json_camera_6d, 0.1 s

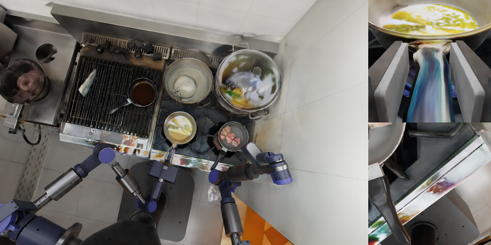R 336 189 1027, -2 18 98, 60 79 -14, 90. L -74 166 1118, 30 -84 46, 95 31 -4, 25. Camera 1240, 0 -14 -99
{"right": {"position": [0.336, 0.189, 1.027], "rotation": [0.803, -0.584, 0.121, 0.596, 0.791, -0.138], "gripper": 0.090}, "left": {"position": [-0.074, 0.166, 1.118], "rotation": [0.107, -0.448, -0.888, 0.949, 0.312, -0.043], "gripper": 0.025}}

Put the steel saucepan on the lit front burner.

{"right": {"position": [0.334, 0.189, 1.028], "rotation": [0.802, -0.585, 0.122, 0.597, 0.790, -0.137], "gripper": 0.090}, "left": {"position": [-0.074, 0.169, 1.132], "rotation": [0.110, -0.446, -0.888, 0.949, 0.312, -0.039], "gripper": 0.000}}
